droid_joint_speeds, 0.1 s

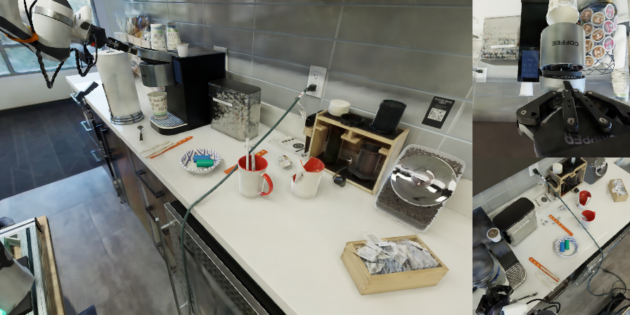R joints 31 11 22 -102 -81 130 97, 575 493 347, 90 0 -44, 0 100 -2, 0. Camera 242 -586 515, 53 65 -54, 78 -63 1

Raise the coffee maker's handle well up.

[0.00, 0.07, 0.00, -0.02, -0.16, -0.03, 0.15, 1.00]
